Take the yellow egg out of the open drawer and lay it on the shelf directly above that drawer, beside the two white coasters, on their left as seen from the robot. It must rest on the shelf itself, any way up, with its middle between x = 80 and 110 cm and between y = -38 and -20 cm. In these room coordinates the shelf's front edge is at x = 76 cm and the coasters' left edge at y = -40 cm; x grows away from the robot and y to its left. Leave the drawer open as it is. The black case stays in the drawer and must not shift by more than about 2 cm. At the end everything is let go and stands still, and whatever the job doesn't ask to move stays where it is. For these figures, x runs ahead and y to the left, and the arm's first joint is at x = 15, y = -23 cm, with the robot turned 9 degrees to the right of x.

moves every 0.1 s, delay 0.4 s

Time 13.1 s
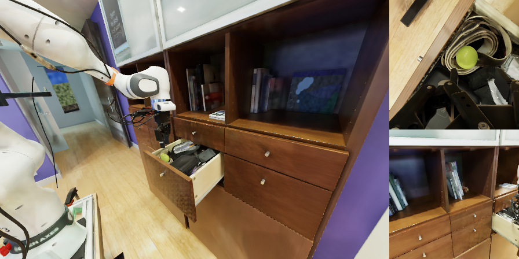C521 R457575391494599489515512598049e379463324

R498522503506500502500
R496520505505499500500
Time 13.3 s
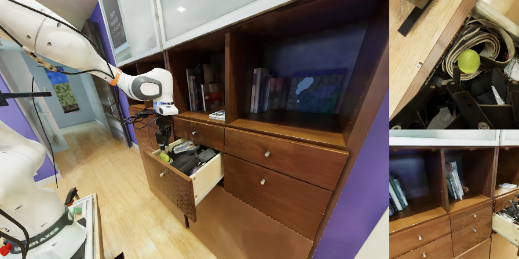C521 R457578390486599494517509598046e381464325

R495518504504499500500
R495516504504500499500
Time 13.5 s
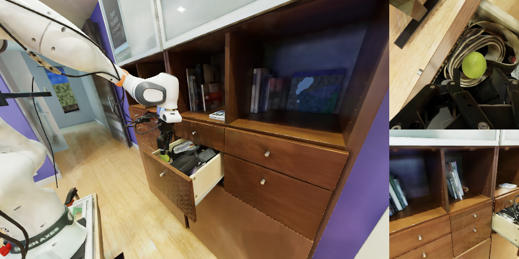C521 R457582388479598498519506598046e384464325

R495514504504500499500
R496512504504500499500
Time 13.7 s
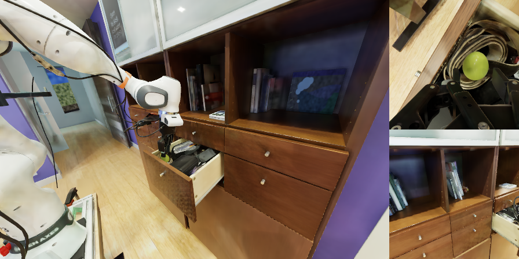C521 R457585388477597499519505598046e386464326

R495512504503499499500
R495513505503499499500
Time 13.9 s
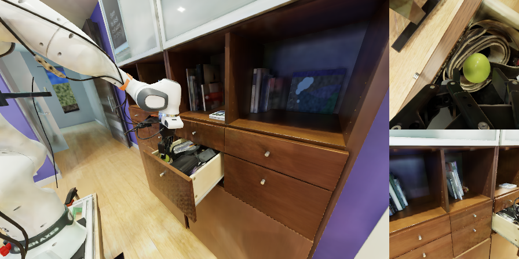C521 R457587388477597500519505598046e386465327

R496511505503499499500
R497509505503499499500
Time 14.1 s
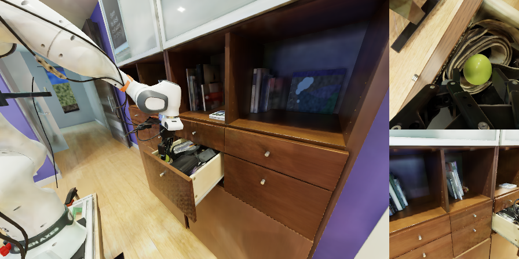C521 R457588387477597500519505598046e387465327

R497506505503500499500
R498505504504500499500
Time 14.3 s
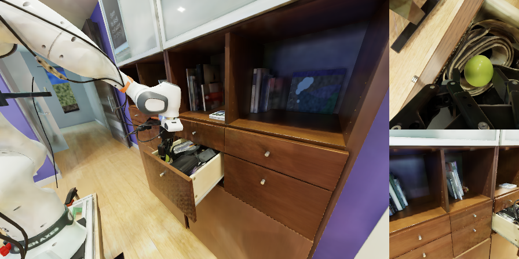C521 R456589387477597500519505598046e387465327

R498504504504500499500
R498504504504500499500
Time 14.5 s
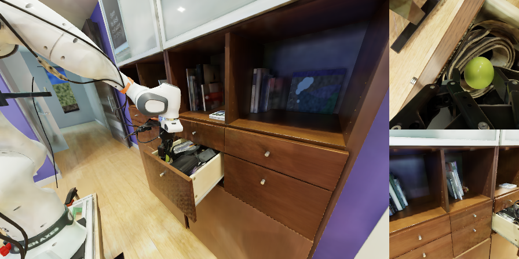C521 R456590388477597500519505598046e388465328

R497503503
R498502501
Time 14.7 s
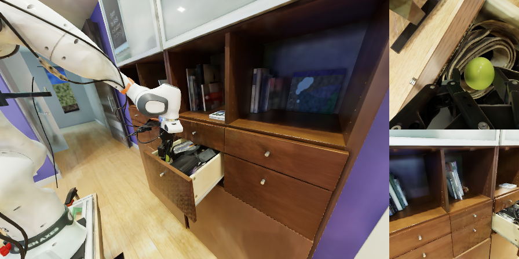C521 R456591388477597500519505598046e388465328

hold
hold
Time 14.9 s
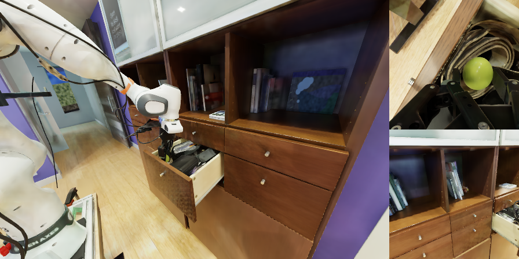C521 R456591388477597501519504598046e388465328

R500497499
R499497499
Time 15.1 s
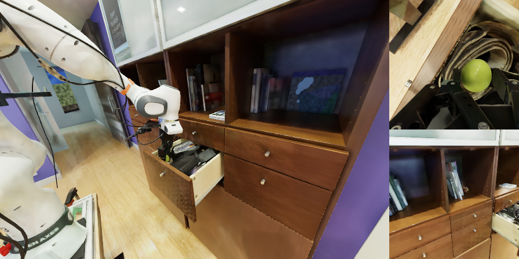C521 R455592389477597502519502598046e388465328

R499497500
R499497500
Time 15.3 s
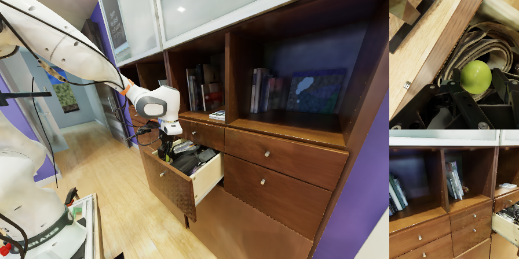C521 R455592389477597503519502598046e388465328

R499498499
hold
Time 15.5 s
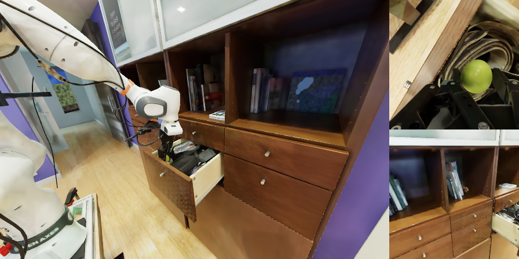C521 R456592389477597503519501598046e388465328

hold
hold
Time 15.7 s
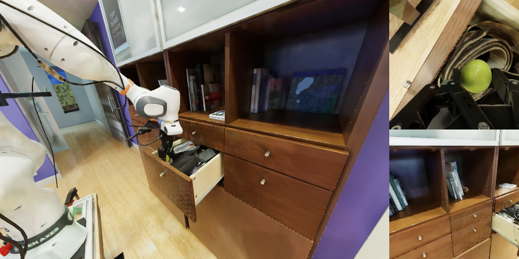C521 R456592389478597503519501598046e388465328

hold
hold
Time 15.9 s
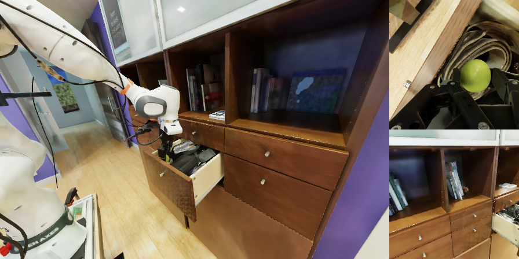C521 R456592389478597503519501598046e387465327

hold
R500501500
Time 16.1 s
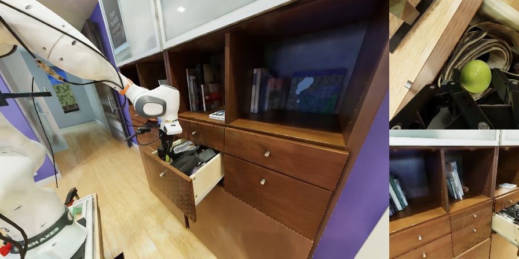C521 R455592389478597503519501598046e387465327

R499502500
R499502500499500500495
R500502500499500500495
R500502501499500500495
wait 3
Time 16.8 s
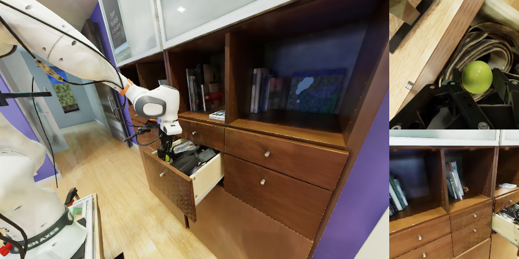C521 R455592389478597503519501598044e387465327

hold
hold
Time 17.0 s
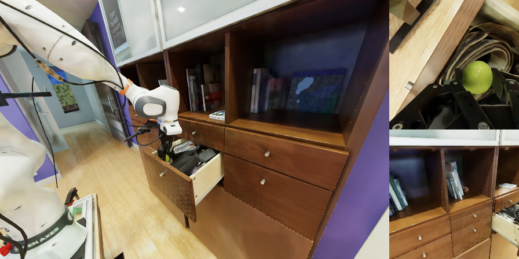C521 R455592389478597503519501598041e387465327

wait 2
R501501500499500500460
R501501500499500500460
R501501500500500500461
R502500500500500500464
R502500500500500500464
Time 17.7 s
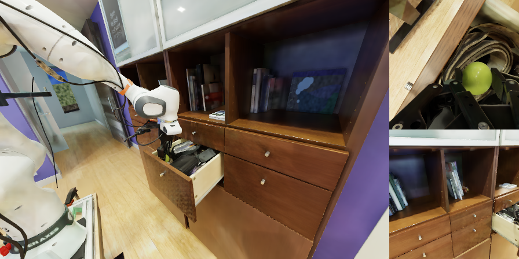C521 R455592389477597503519501598040e387465327

R502500500500500500464
hold
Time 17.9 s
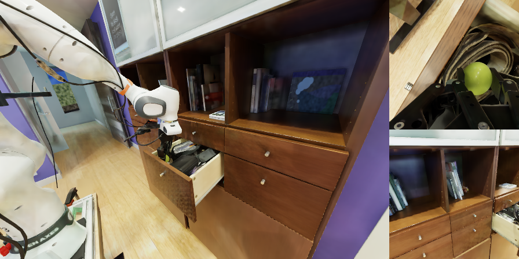C521 R455592389477597503519502598036e387465327

hold
hold
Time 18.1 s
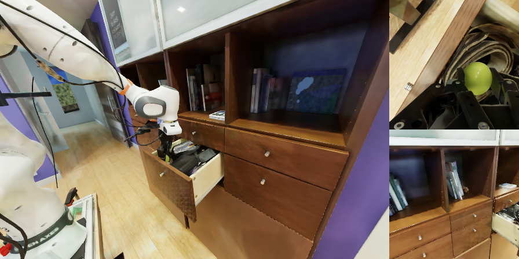C521 R455592389477597503519502598036e387465327

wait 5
R501488500
R501476499
R500456499501498497490
R499439498502495495490
R499428498503490490490
R499424499505486486490
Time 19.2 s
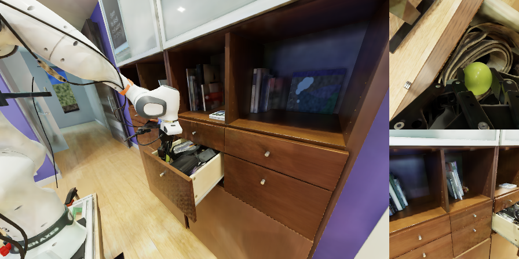C521 R455592389477597503519502598036e387465327

R501429502506482484490
R503436504507479483490
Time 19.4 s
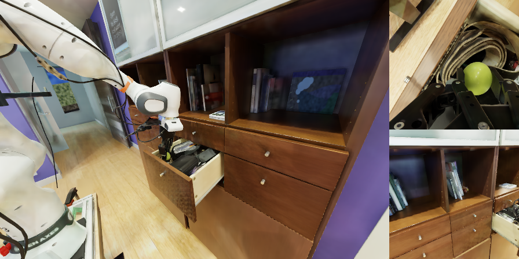C521 R457587390478598503518501598036e386464327

R508445508507478483490
R513451511507478483490
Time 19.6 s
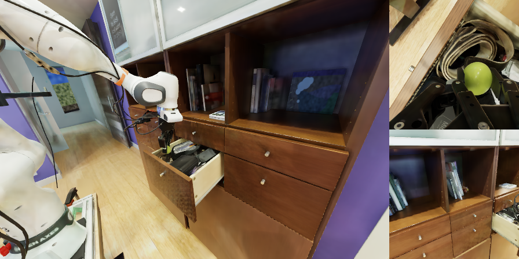C521 R459577390483599503514499599036e381464324

R519457515507478482490
R524461518507477482490
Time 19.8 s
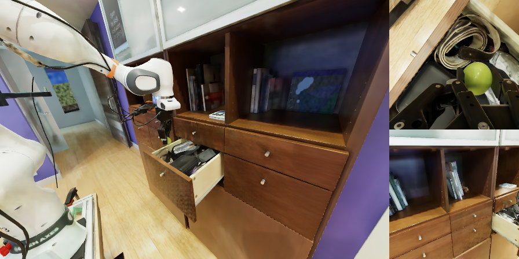C521 R461567391492600505507496600036e375463320

R526464520507477482490
R528465521507477482490
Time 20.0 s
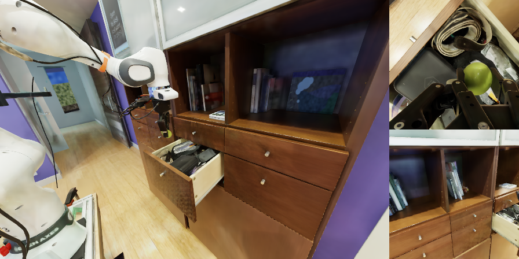C521 R463558393499600507497493600036e371463317

R530467522507477482490
R531468523507478482490
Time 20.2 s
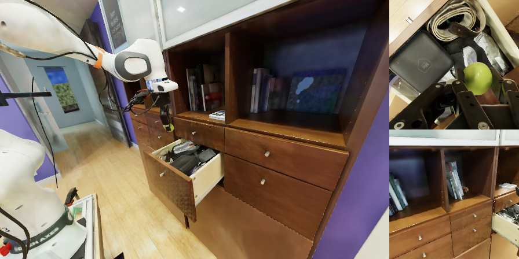C521 R466552395507599511486490599036e369463316

R532472526507478482490
R534477528506479483490
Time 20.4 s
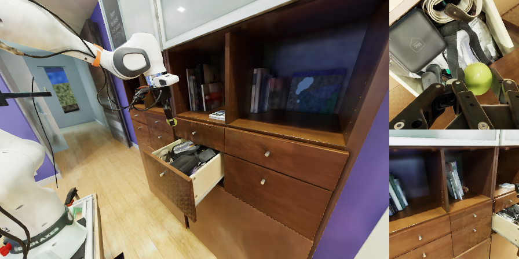C521 R471546398515598515476489596036e368463315

R527485524505483487490
R528491527504484488490
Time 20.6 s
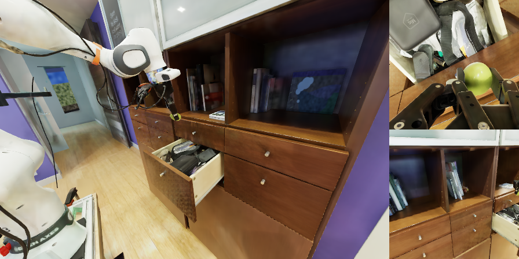C521 R476541401522595520465488593036e368463315

R530493531505484488490
R529494532505484489490
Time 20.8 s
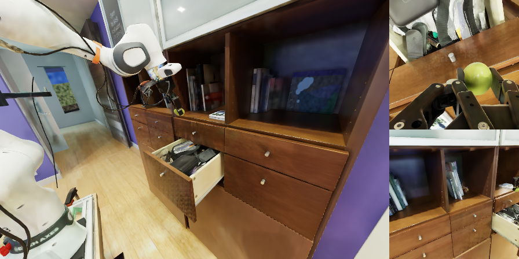C521 R481537405529592526456489589036e369463315

R531496535504486491490
R533498536504488492490
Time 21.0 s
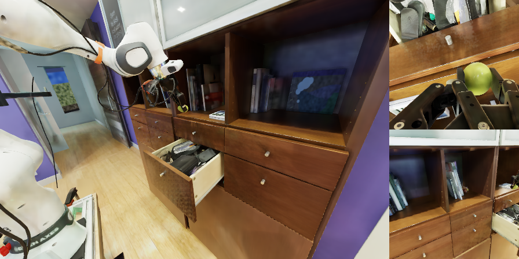C521 R485534408533589530448491585036e371463316

R530499533503490494490
R530504534503493496490
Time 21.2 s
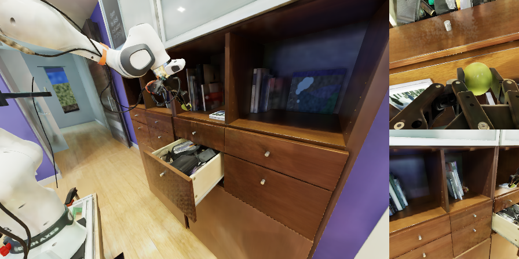C521 R490533412536587534442493581036e374463317

R529507533502495498490
R523506528502496498490
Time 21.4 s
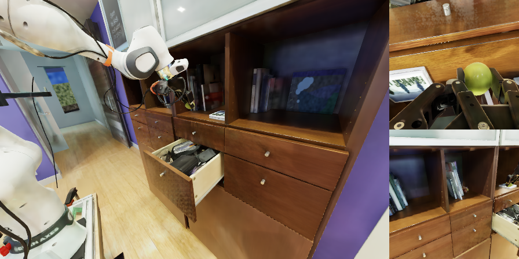C521 R494532416538585537438494578036e377463320

R519511524502496499490
R515514519502497499490
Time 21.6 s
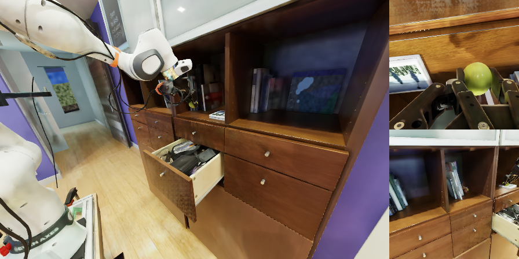C521 R499533420539583539435495576036e381464323

R511515515502497499490
R507510511502497499490
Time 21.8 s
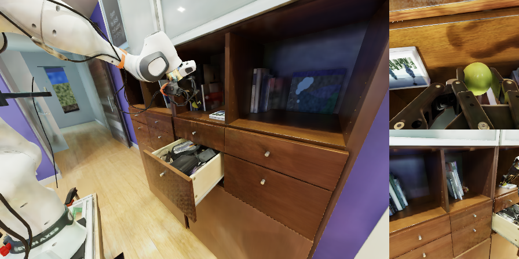C521 R502534424539583540434495575036e385464326

R504509509501497499490
R502507507501497499490
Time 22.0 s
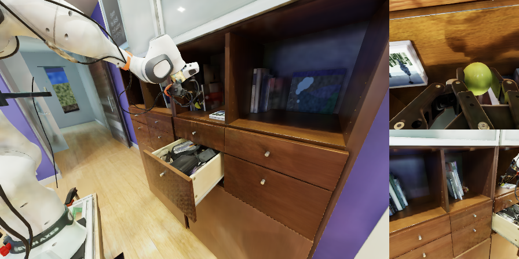C521 R505536427539583540434495575036e389465329

R501507506501497498490
R500508505502497498490
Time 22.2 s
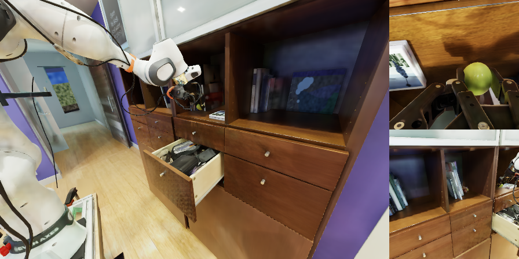C521 R507538428539583540434495575036e391466331

R500506504502497498490
R499507503501497499490
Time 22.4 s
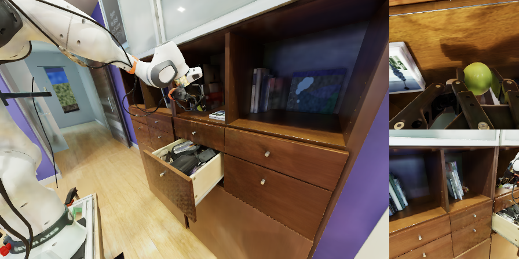C521 R508540429539583540434495575036e392466332

R497508502501497499490
R497507502501497499490
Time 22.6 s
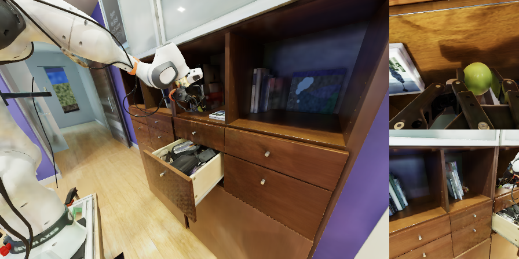C521 R508541430539583540434495575036e393467332

R497505502502498499490
R496503501502498499490
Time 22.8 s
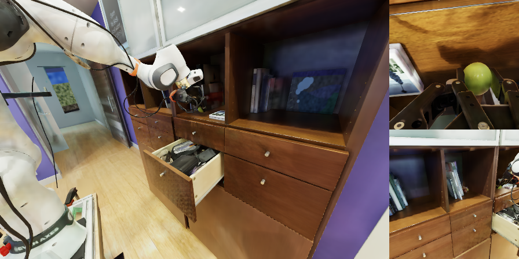C521 R509542430539583540434495575036e394467333

R496502501501498499490
R495501500501497499490
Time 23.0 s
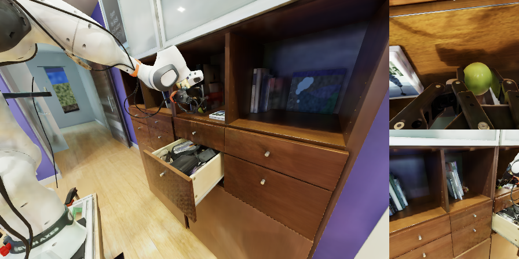C521 R509543430539583540433495575036e394467333

R495501500501497498490
R496501500
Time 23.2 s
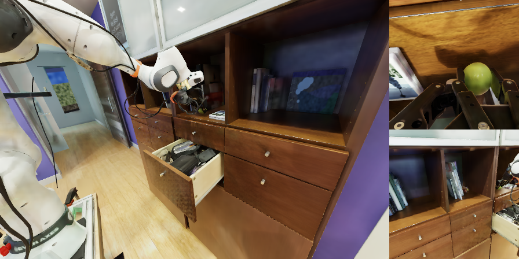C521 R509544430539583540434495575036e394467334

R496501498
R497500498
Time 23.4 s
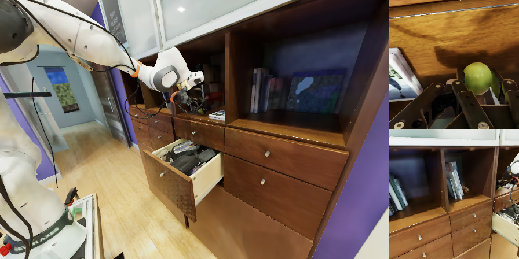C521 R509544431539583540433495574036e395467334

R496499497
R496499497
